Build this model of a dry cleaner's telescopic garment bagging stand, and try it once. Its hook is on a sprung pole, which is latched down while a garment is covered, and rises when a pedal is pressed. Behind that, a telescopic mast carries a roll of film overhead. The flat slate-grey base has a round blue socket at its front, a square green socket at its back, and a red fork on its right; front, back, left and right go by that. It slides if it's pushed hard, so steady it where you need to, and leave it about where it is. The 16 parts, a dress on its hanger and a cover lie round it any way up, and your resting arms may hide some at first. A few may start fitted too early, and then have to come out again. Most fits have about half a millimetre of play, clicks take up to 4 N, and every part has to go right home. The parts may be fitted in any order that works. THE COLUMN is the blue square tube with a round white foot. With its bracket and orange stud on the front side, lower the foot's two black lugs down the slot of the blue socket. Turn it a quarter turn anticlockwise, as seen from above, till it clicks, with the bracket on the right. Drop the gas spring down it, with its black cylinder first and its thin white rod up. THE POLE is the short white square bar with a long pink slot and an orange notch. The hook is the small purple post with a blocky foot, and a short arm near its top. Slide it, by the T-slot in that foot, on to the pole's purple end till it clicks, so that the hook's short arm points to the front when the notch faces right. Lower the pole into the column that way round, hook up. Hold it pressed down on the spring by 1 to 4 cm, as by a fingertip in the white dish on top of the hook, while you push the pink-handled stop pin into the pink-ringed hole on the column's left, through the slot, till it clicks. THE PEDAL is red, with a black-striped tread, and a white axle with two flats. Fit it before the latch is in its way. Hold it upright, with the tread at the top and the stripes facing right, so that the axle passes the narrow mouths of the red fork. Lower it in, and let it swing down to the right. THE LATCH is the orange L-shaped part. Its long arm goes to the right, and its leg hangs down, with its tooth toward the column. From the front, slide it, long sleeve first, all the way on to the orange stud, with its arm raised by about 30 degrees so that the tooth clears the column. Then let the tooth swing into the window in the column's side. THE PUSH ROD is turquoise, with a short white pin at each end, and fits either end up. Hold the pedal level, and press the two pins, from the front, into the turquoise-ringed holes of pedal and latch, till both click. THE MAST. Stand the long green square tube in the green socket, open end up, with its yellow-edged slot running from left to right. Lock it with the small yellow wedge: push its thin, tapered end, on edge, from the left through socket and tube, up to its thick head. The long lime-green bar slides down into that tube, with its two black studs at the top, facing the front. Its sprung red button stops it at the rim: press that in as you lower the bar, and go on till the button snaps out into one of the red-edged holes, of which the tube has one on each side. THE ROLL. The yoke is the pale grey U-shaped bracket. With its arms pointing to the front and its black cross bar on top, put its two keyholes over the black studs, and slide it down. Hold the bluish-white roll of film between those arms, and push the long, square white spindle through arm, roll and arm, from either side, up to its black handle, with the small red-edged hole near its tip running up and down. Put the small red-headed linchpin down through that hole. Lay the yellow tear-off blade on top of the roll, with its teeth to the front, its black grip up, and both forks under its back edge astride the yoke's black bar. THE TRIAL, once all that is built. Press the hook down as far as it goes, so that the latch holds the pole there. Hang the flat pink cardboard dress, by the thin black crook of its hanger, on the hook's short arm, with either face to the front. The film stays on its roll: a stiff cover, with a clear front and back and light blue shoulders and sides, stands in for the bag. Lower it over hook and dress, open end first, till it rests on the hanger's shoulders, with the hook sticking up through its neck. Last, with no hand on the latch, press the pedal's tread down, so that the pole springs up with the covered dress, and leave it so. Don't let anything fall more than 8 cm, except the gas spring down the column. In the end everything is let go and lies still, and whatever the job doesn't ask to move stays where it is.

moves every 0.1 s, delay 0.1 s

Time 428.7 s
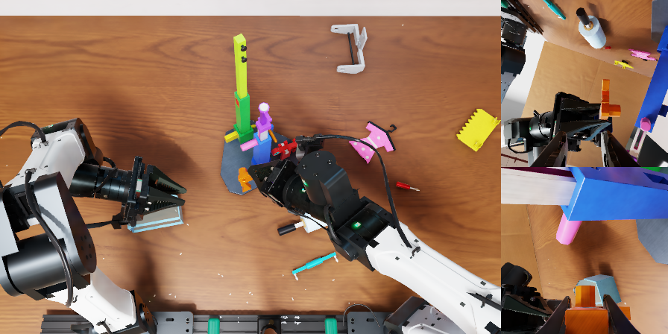C570 R500686313430553548552584483018 L467688302593536493494533594021

R523501500509480501490
R530502505510480501490
R527503507513479503490
R522507507513478504490
R517508504512479505490
